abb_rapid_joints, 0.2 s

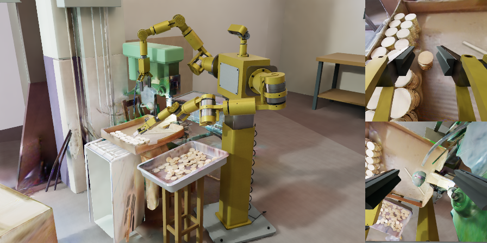R joints 53 74 69 69 -3 72 34, 441 -453 906, -1 -2 -100, -69 -72 2, 91. L joints 9 107 39 -42 -61 16 -55, 553 -220 684, 45 -64 -62, -84 -53 -7, 42. Camera 926 1687 1468, -31 -89 -34, -94 33 0
T_ROB_R: MoveAbsJ [53.2,73.6,69.3,68.7,-2.6,71.9,34.4], vmax, fine, tool0;
T_ROB_R: g_MoveTo 91.0;
T_ROB_L: MoveAbsJ [9.2,106.6,39.5,-41.7,-61.5,15.8,-54.9], vmax, fine, tool0;
T_ROB_L: g_MoveTo 41.9;

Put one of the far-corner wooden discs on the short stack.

T_ROB_R: MoveAbsJ [53.4,73.4,69.2,68.9,-2.8,71.9,34.2], vmax, fine, tool0;
T_ROB_L: MoveAbsJ [5.0,102.3,33.9,-52.0,-54.0,21.9,-61.0], vmax, fine, tool0;
T_ROB_L: g_MoveTo 53.2;
